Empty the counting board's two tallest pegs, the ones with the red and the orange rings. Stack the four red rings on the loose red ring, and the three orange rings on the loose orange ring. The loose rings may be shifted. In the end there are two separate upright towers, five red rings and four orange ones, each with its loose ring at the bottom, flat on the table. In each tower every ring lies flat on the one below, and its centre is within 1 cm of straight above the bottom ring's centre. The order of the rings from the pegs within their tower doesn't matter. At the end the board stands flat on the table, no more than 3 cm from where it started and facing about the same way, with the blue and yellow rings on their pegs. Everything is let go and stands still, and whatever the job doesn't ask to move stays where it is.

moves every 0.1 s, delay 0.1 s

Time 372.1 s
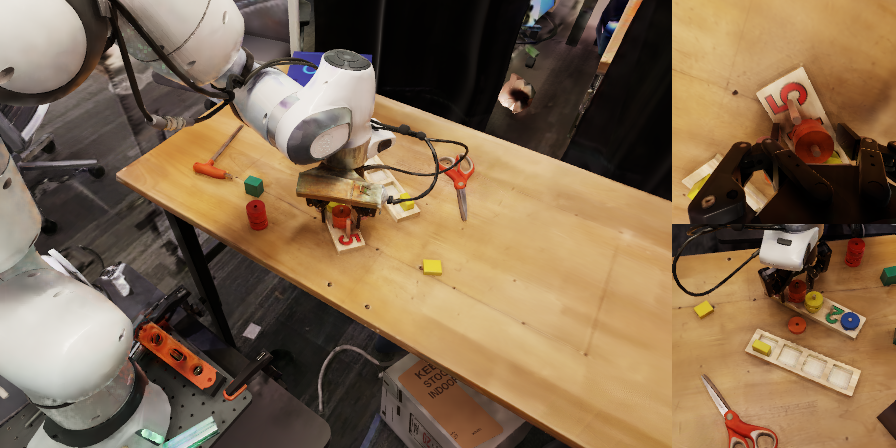C549 R504674399499600500402499521060e436539333

R500499500500501500460
R499500499500501500460
R499500499500501500460
R499500499500501500461
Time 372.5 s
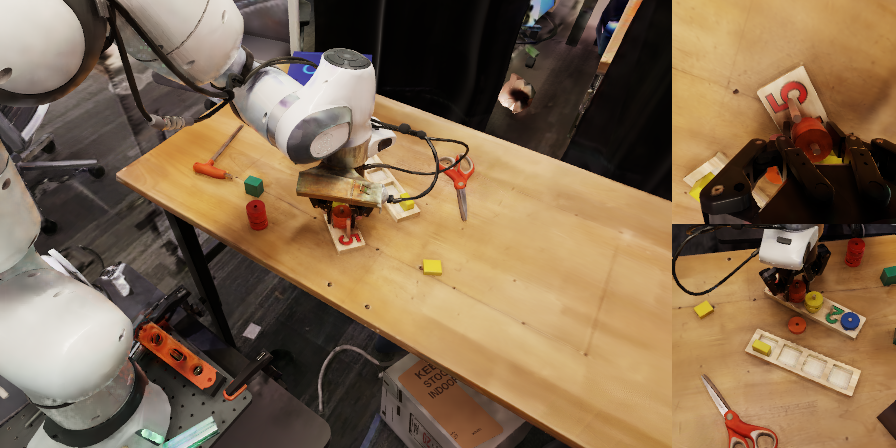C549 R504674399499600501402499521036e436539333

R499501499500501500464
R499501499500500500464
R499501499500500500464
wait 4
R500496500
R500492500
R500484500
R500477500
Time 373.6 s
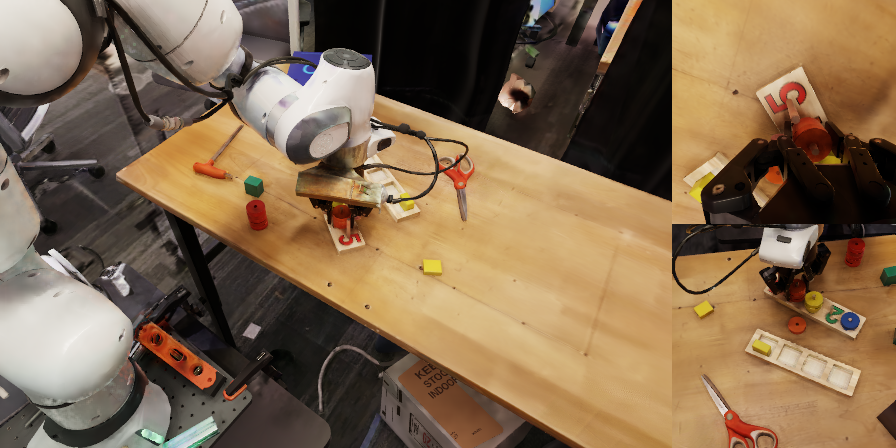C549 R504673399500600501402499521036e435539331

R500468499
R499460497
R501451497498504500490
R503443496497507500490
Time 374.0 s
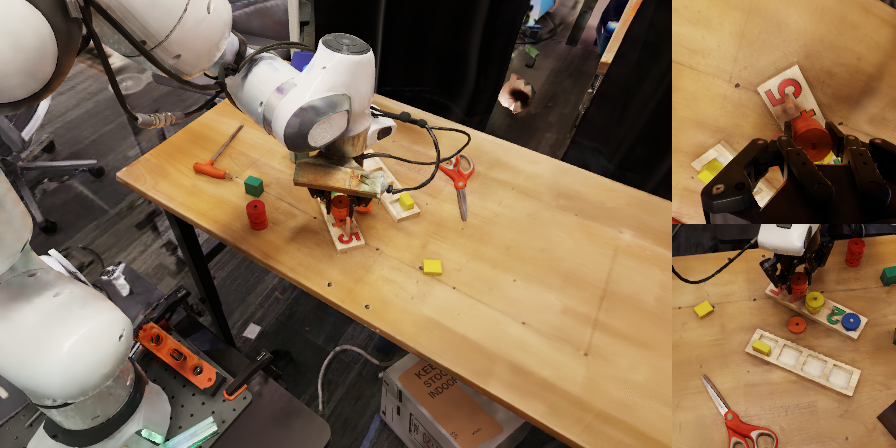C549 R503665400499600503403498523036e433537326

R509447503497514500490
R515455509497519500490
R523471518496523500490
R529485524495524500490
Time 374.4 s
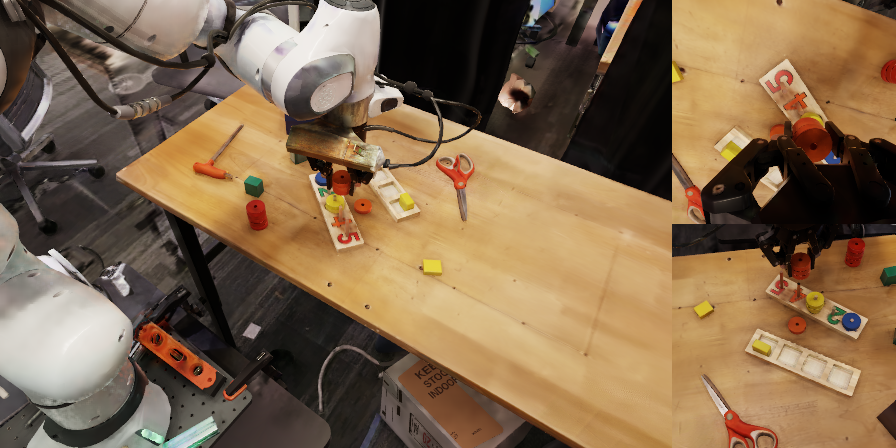C549 R505651402499600505408497539036e430536322

R530504527495525500490
R530518528494526501490
R524533524495526501490
R520541521496526501490
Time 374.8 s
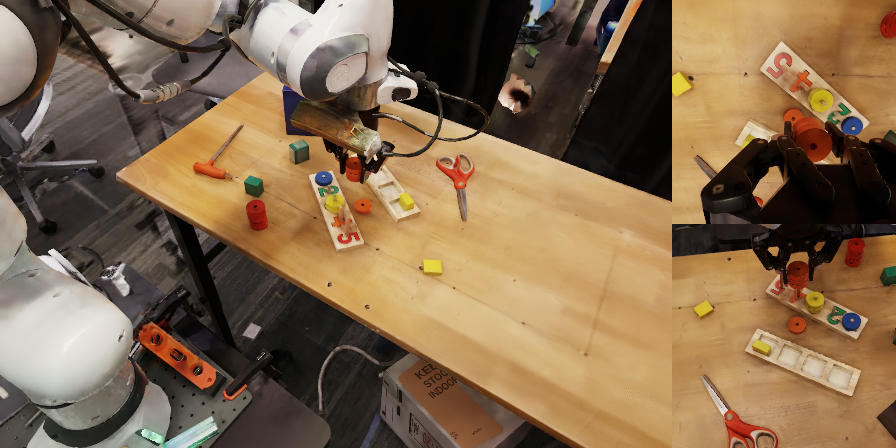C549 R511652407500600503421498561036e433538327

R516543517497523501490
R512540513498519501490
R510534511498515500490
R509524510499511500490
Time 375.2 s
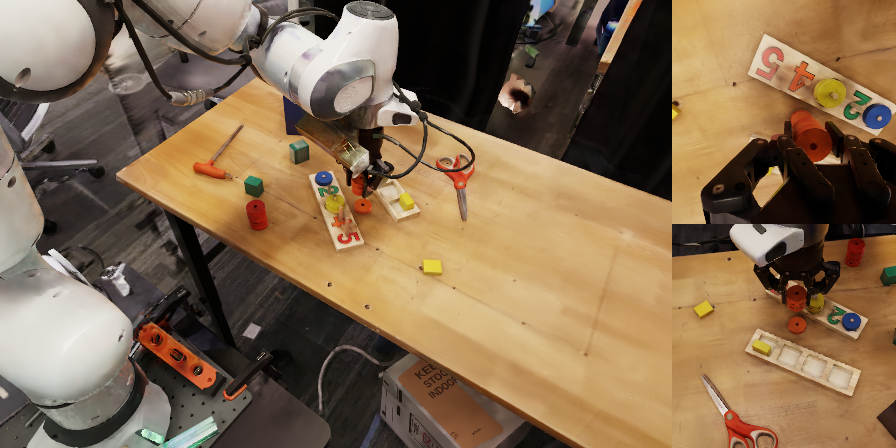C549 R513664409499600502435498576036e437540335

R508519510499507500490
R507516509499504500490
R506515509
R506515509
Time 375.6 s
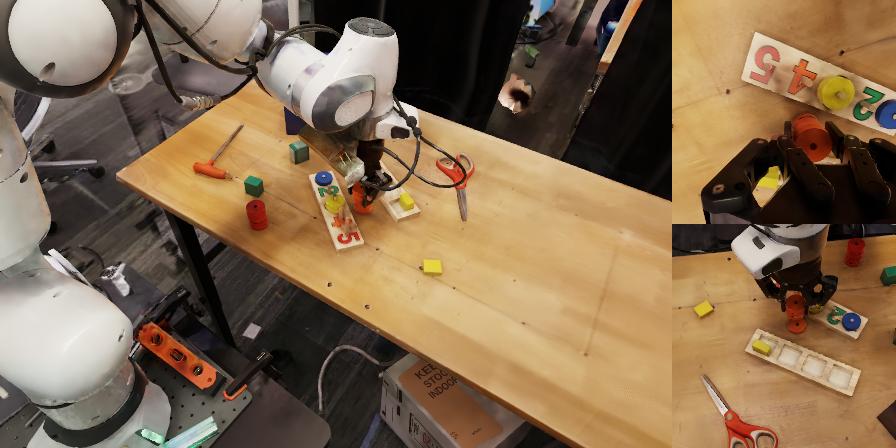C549 R513668409499600501439499580036e439542339

R506515508
R506515508
R506514507
R506513507
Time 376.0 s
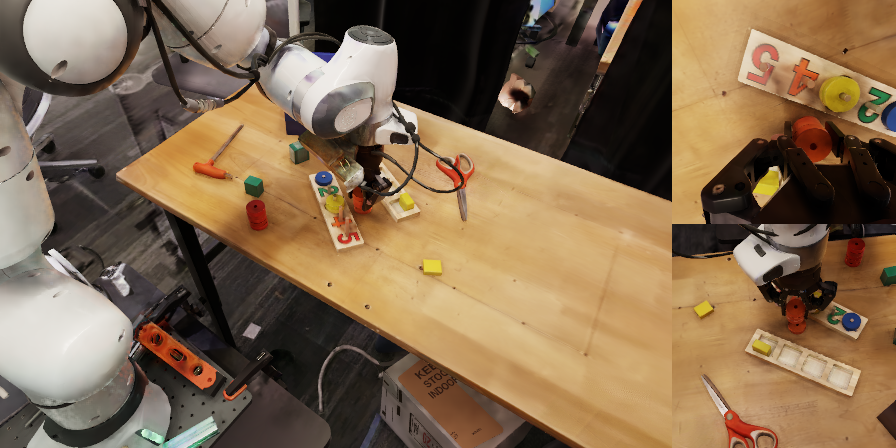C549 R513671410499600501440499580036e440543340

R505510507
R505507507
R505505507
R505504507
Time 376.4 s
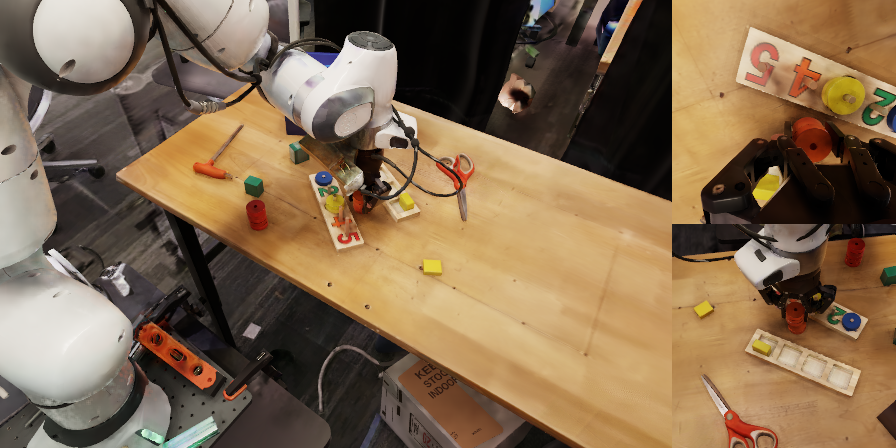C549 R513673410500600501440499580036e441544342

R505504507
R505504507
R505503506
R503502504
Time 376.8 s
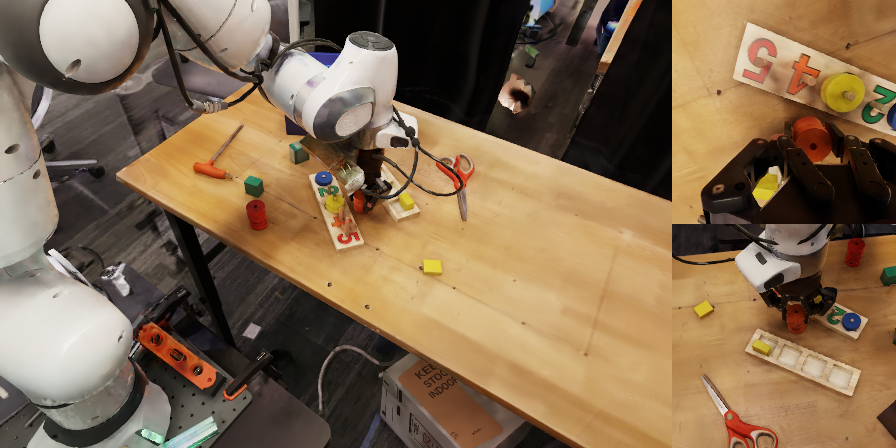C549 R514674411500600501440499580036e441544343

R502501501
hold
R499498499
R498498499
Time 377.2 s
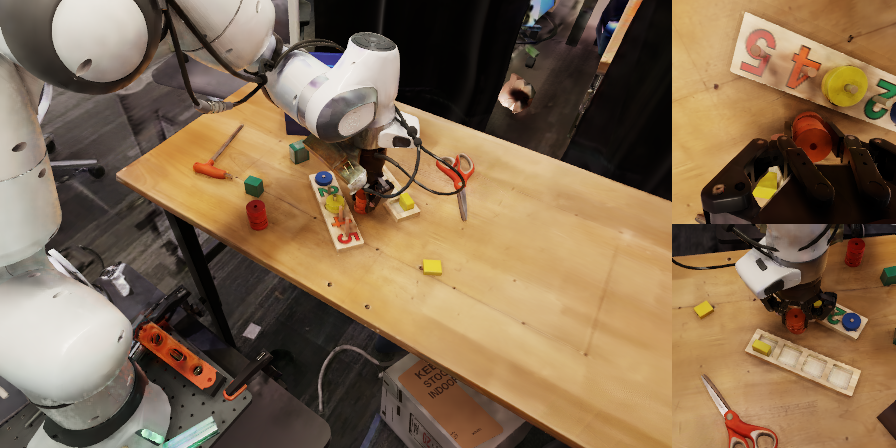C549 R515674412500600500440500580036e442545344

R498498499
R498498498
R498498498
R498498498
R498498498
R498498498
R498498498500500500520
R498498498500500500520
R498498498500500500520
R498499498500500500513
